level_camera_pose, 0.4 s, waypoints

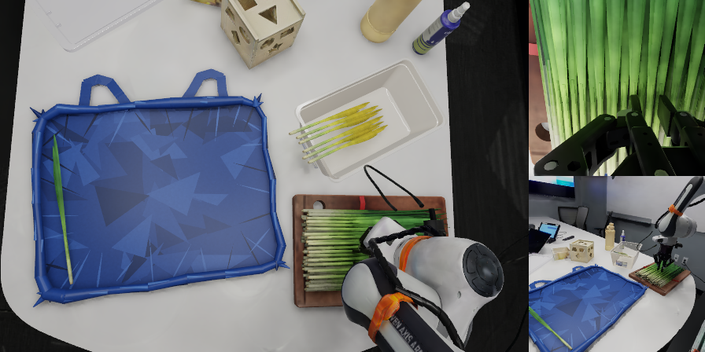R 336 776 -42, -7 100 0, 2 0 -100, 22. Camera 853, 15 97 17, 99 -15 0
R584694239493600500502500400022

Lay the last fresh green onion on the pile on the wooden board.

R544686242495600502469500405021
